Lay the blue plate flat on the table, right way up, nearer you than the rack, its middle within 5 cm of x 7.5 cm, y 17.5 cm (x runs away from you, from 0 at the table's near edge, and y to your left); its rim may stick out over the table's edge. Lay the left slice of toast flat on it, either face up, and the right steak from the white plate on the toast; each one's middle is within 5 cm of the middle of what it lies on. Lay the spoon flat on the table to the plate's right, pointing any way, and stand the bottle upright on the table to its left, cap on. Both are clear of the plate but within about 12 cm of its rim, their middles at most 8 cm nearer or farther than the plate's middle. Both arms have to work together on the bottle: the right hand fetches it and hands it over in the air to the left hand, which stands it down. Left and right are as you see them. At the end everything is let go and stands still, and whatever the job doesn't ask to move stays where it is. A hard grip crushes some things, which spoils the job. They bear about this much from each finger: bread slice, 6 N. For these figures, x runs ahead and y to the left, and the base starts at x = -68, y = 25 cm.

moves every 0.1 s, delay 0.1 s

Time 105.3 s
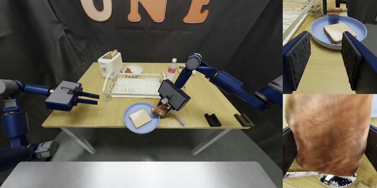C544 R534621339476597496444489582061e614565313 L445594335594534509510498401032e383617279 E500544

R497487498499501501490
R498488498
R499491499
R498493500
R499496500
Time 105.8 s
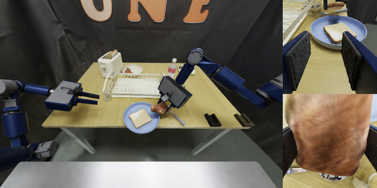C544 R532616338475597495445490583061e613562313 L445594335594534509510498401032e383617279 E500544

hold
hold
hold
R496500498500501498490
R492499497501502497490
R489499496501502496490
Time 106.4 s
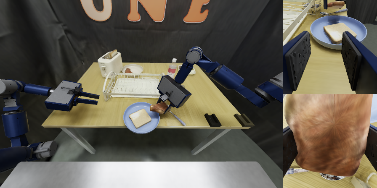C544 R531615338476597496446490584061e611561314 L445594335594534509510498401032e383617279 E500544

R487499496500503496490
R487499495500503496490
R488500496500502496490
R487499496501502496490
R487499495501503495490
